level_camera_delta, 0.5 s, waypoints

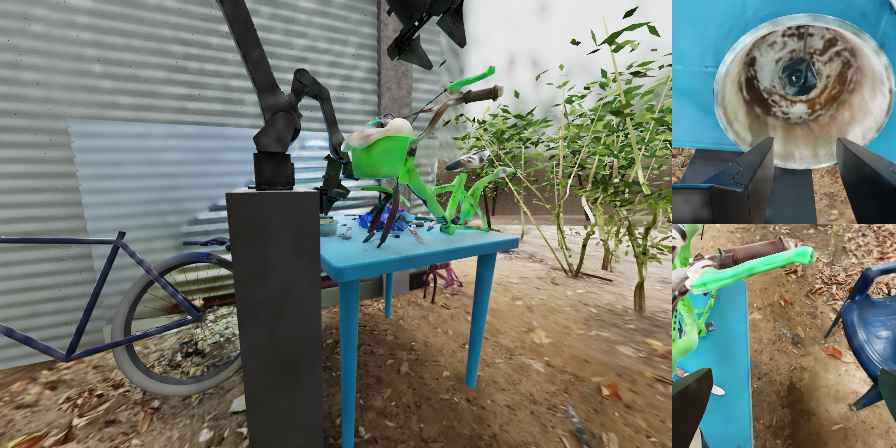R 220 -253 516, 73 65 22, 29 0 -96, 86. L -47 117 848, -23 97 -11, 47 1 -88, 33. Camera 205, 0 19 98, 100 0 0

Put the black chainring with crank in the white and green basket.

R500500500500500500500 L542489578503431502501
